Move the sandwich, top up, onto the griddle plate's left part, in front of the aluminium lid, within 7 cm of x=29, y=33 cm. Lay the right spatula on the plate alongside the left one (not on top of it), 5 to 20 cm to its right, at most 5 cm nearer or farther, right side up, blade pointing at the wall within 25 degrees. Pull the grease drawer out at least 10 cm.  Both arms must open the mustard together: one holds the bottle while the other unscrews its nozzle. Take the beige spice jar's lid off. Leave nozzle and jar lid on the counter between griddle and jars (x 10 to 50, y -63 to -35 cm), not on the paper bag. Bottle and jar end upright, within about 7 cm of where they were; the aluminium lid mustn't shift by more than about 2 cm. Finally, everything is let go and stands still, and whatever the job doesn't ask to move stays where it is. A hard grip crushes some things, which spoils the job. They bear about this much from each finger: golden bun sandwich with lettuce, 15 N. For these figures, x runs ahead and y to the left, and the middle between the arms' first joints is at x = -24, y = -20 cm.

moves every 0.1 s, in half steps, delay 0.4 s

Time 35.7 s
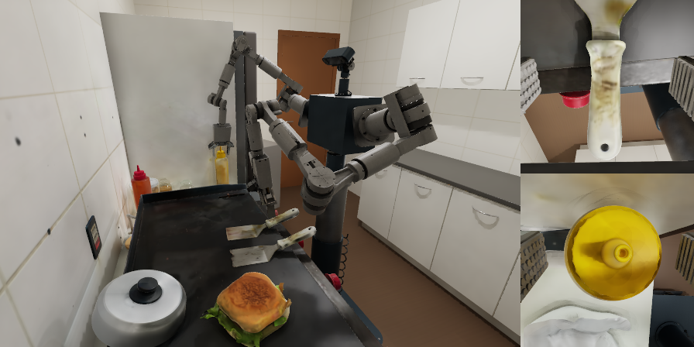C520 R440607619486593534593501537078e472461608 L507605442516599504475501597080e535557391

R502500501500500500484
R500500500500500500484
R500500500500500500484
R500500500500500500492
R500500500500500500492
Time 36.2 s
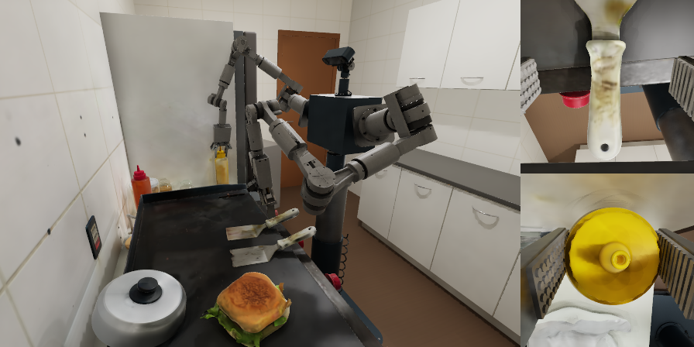C520 R440607618486593534593501537052e471462608 L507605442516599504475501597080e535557391

R500488500500500500492
R501476498
R499472497
R499472497
R499470497
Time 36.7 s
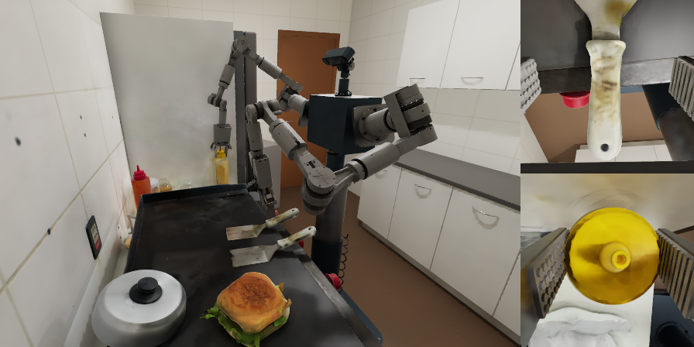C520 R440606618486593534593501538051e472461609 L507605442516599504475501597080e535557391

R499480497
R499482497
R501476498
R501472496
R500472496
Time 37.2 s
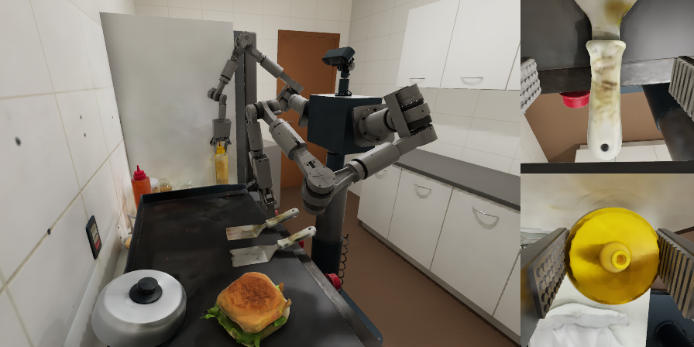C520 R440599618485593534593501538051e476457612 L507605442516599504475501597080e535557391

R499470497
R501480498
R499494497
hold
hold
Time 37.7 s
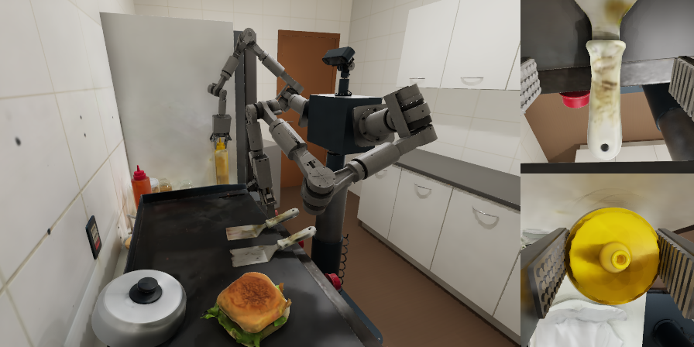C520 R441592618486593534593500538051e479453615 L507605442516599504475501597080e535557391

hold
R494496498e500500496
R483488487503506503490e499502487
R469476469504512508490e498506471
R457466450505516510490e499506457
R453458431504522512490e497510445
R458454410502524511490e497514437
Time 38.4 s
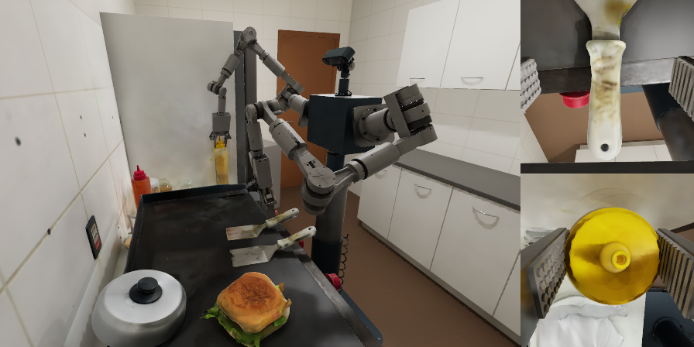C520 R440591617486593534593501537051e480453615 L507605442516599504475501597080e535557391

R469450393502526511490e500518430
R485450377498528510490e502522424
R503450365496528505490e505524423
R522452359495528502490e506530421
R540456357494526500490e509532422
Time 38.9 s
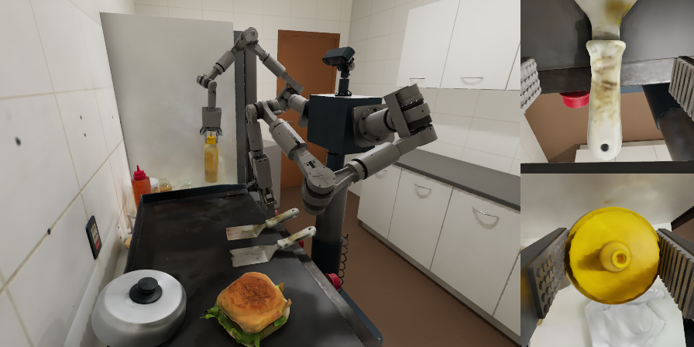C520 R429579597485590542598510515051e480456600 L507605442516599504475501597080e535557391

R557460363493522495490e512532428
R566464373494520493490e514532433
R571466388495516492490e514532439
R569472406495514490490e512528449
R559476426495510490490e511524459
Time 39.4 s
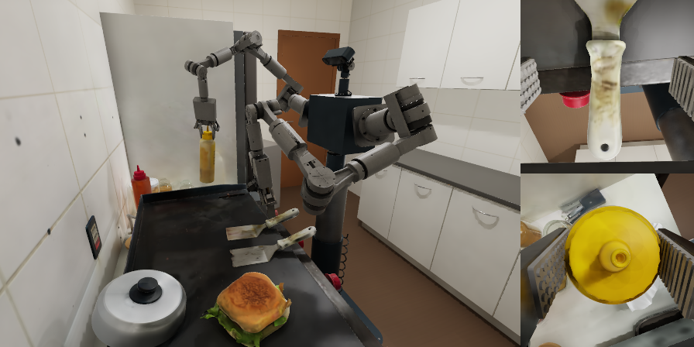C520 R437566561496591540599510488051e482463581 L507605442516599504475501597080e535557391

R545482446496506492490e510518472
R528490470e506510483
R510496489e502504494
hold
hold
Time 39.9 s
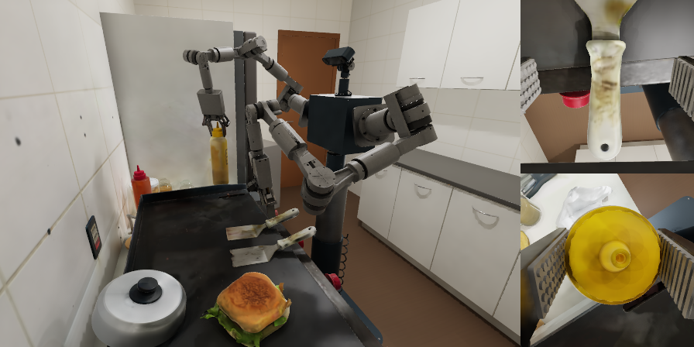C520 R454558538508593536597500476051e484469569 L507605442516599504475501597080e535557391

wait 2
L499502504502502501500e499500502
L494506517506506502500e499502502
L490510533511510504500e501504503
L485516548517516506500e501508503
L480520561523520508500e503510503
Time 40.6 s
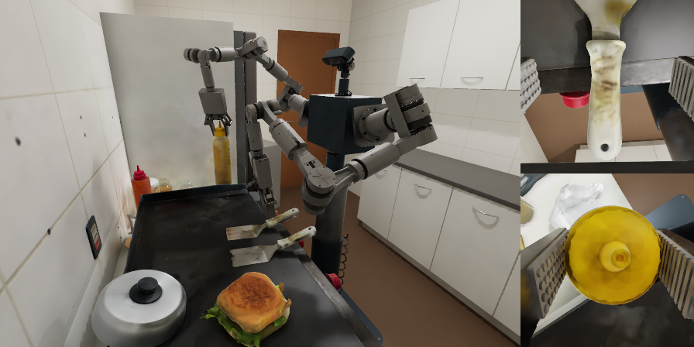C520 R455558537509593536597500476051e485470568 L507605442516599504476500597080e535557391

L478520573526524510500e505512504
L474518582529526513500e505514504
L468516593532528518500e508516503
L466514598534530523500e508518503
L463508601535532526500e509520503
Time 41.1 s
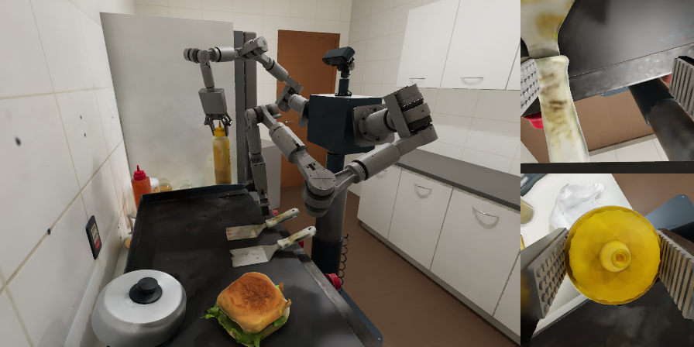C520 R455558537509593536597500476051e485470568 L502608457511597520493481598080e535559391

L460502603536532530500e509520503
L456494601536530537500e511520504
L456488597534528540500e511522504
L455480592534526542500e511522506
L454474585531522543500e511520506
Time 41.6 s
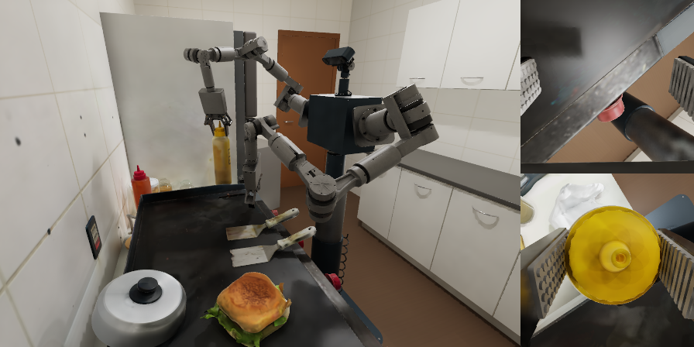C520 R455558537509593536597500476051e485470568 L492610485499587550529452583080e537563392

L453468576528518546500e511520506
L456464567527516548500e511520506
L458462557523514549500e511520504
L457460546519508547500e511518506
L462458539519506546500e511518506
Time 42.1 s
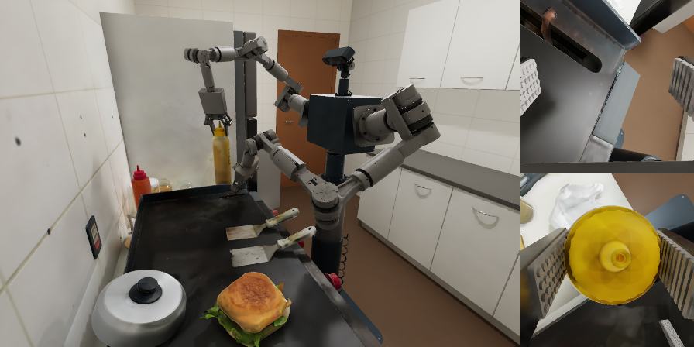C520 R455558537509593536597500476051e485470568 L478602510482563576568452556080e540569393

L468462529516504542500e511516504
L471464521513500539500e509514503
L475466516510498536500e509512503
L479472509507498528500e507512505
L483478505506498524500e505510504
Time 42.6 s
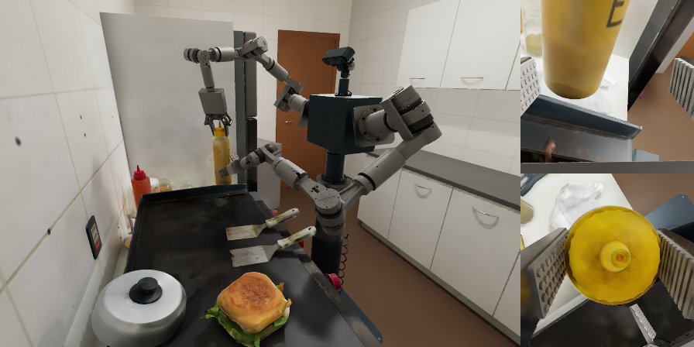C520 R455558537509593536597500476051e485470568 L467590522466534588588479542080e543573395

L489484502505498517500e504506501
L496494500501498509500e502504501
Le500502500
hold
hold
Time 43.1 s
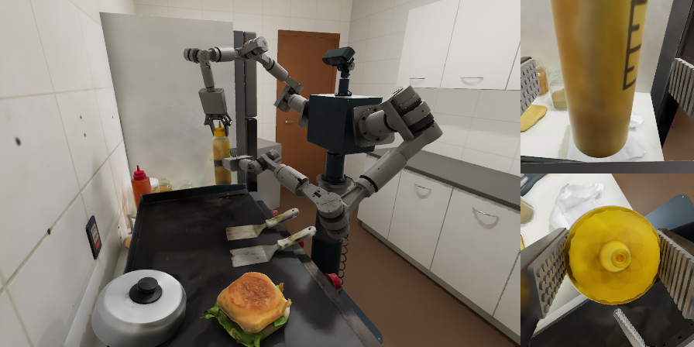C520 R455558537509593536597500476051e485470568 L462582524458518589590498543080e544576395

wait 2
L492502510
L486504520
L487506525
Re486506508 L487506525
Re486508510 L487506525
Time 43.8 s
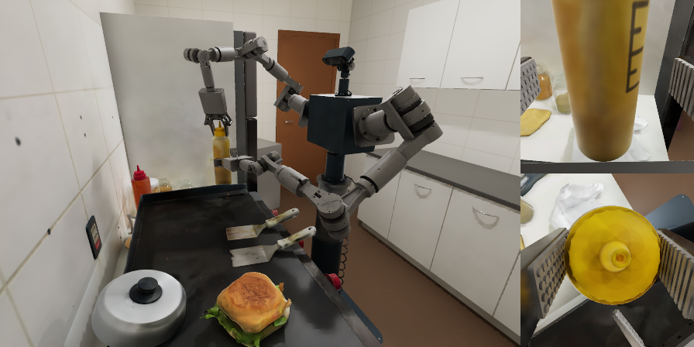C520 R455558537509593536597500476051e485470568 L461583525457517589590500544080e544576397

L487506525
L488504526
L488504526
L488504527
L488504527
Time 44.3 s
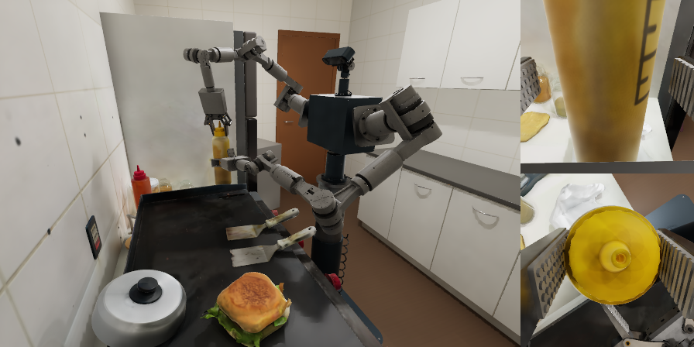C520 R456558537509593536597500476052e483471569 L457584531457517589590500544080e541576402

L488504526
L488504526
L494502515500500500492
L500500506500500500492
L500500500500500500484
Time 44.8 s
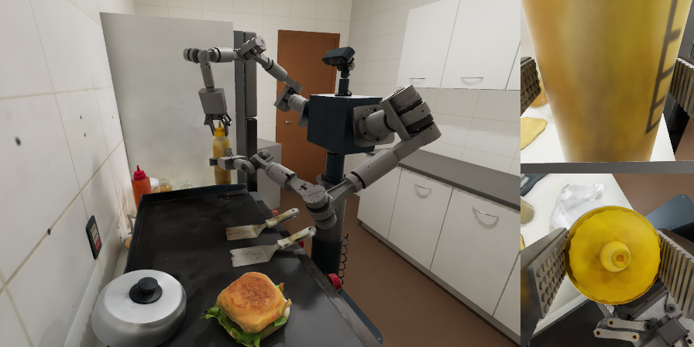C520 R455558537509593536597500476052e483471569 L454586538457517589590500544080e538576408

L500502500500500500484
L500502500500500500484
L500500500500500500484
L500500500500500500492
L500500500500500500492
